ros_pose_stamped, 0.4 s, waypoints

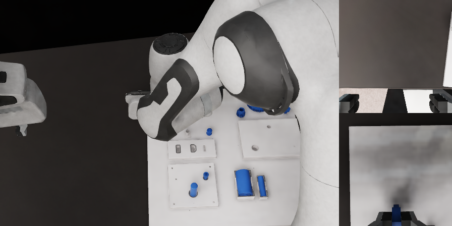R 484 -92 29, 0 0 -100, -13 -99 0, 9. L 330 244 308, -2 0 -100, -1 -100 0, 78. Camera -112 9 963, 55 -9 -83, -16 -99 0
right_pose: {position: {x: 0.4843, y: -0.0916, z: 0.0295}, orientation: {x: 0.998, y: -0.064, z: 0.000, w: 0.002}}
right_gripper: {position: 0.0089}
left_pose: {position: {x: 0.3305, y: 0.2436, z: 0.3085}, orientation: {x: -1.000, y: 0.003, z: 0.009, w: 0.002}}
left_gripper: {position: 0.0780}

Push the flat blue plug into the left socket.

right_pose: {position: {x: 0.4763, y: -0.0923, z: 0.0496}, orientation: {x: 0.998, y: -0.057, z: 0.000, w: 0.001}}
right_gripper: {position: 0.0029}
